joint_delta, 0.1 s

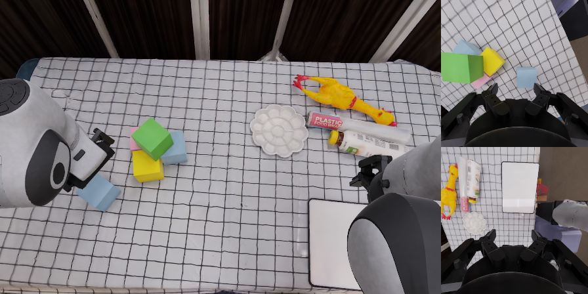R joints 0 -40 0 -153 1 113 45, 335 -245 314, 1 1 -100, -100 0 -1, 85. L joints 0 -7 7 -151 1 145 82, 421 297 155, 1 -1 -100, -86 52 -1, 85. Camera 225 0 831, 38 1 -93, 7 -100 2

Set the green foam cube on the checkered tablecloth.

L473533471573492455461500
